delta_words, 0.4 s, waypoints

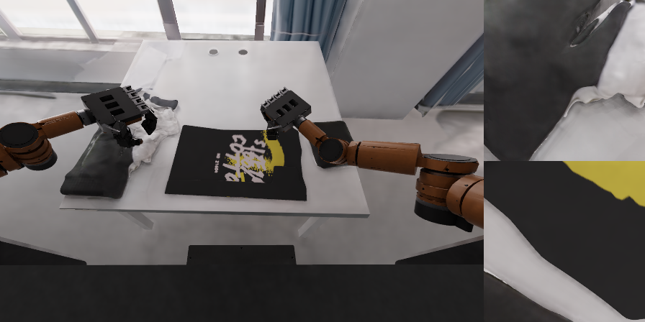R 132 682 599, 5 100 8, -7 8 -99, 46, tips -96 -75 148, -100 -121 152, -78 -140 149, -37 -90 42, -18 -109 36. L -359 595 483, -7 99 -8, 18 9 98, 46, tips -95 75 148, -99 121 153, -77 140 149, -37 91 42, -18 109 36. Base. Head 0 58. Camera 794, 0 85 53, 100 0 0

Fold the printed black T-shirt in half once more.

R right 0 close 1t500500500i500500500m500500500r500500500l500500499 L right 0 close 1t500500500i500500500m500500500r500500500l500500500 B518491500 E500500
